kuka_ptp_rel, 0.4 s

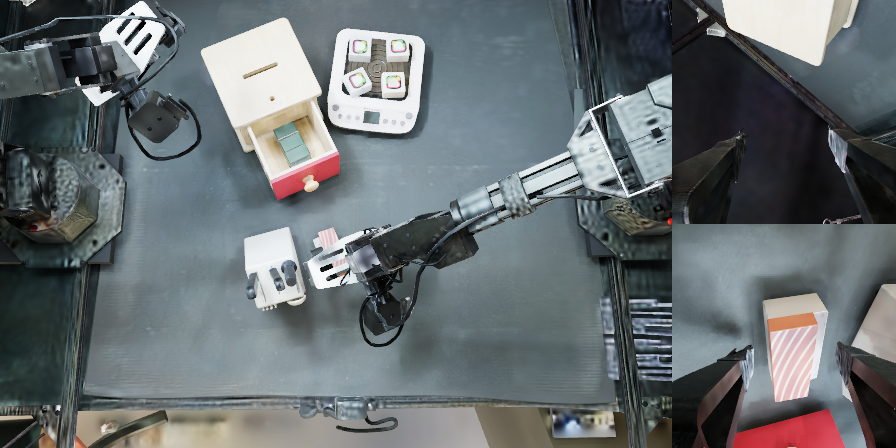R joints 15 26 6 -18 43 -83, -90 22 29, 13 31 -94, -38 89 24, 53. L joints 11 -38 41 35 63 58, 164 247 248, 57 -32 -76, -36 73 -58, 52. Camera -282 14 964, 26 1 -97, -1 -100 -1

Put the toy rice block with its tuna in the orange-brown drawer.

R: PTP_REL {A1 0.03, A2 0.15, A3 -0.18, A4 0.00, A5 0.00, A6 -0.01}
R: GRIP(54.4)
